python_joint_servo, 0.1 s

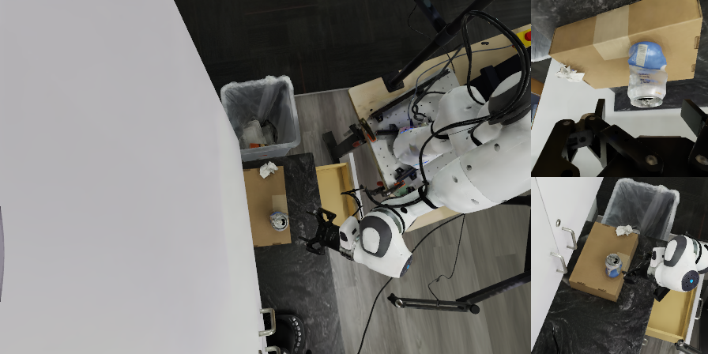R joints -2 5 25 -136 -76 136 120, 553 113 434, 55 -47 -69, 61 79 -6, 88. Camera 647 -19 1367, -3 -8 -100, -94 35 0
arm.servo_j([-0.036, 0.092, 0.441, -2.370, -1.334, 2.374, 2.099])
arm.gripper.move(0.088)

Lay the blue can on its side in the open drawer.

arm.servo_j([-0.009, 0.190, 0.436, -2.257, -1.391, 2.278, 2.216])
